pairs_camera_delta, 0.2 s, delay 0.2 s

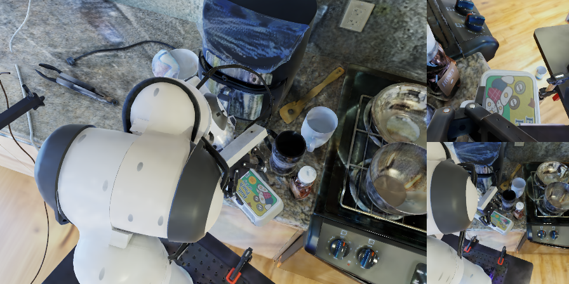R 108 133 990, 52 78 33, -74 61 -27, 88. Camera 1040, 0 -43 -90

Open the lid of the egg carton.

position x=+6 y=-9 z=+26 rotation rx=+0.1 ry=-2.3 rz=-0.8 grip=+1
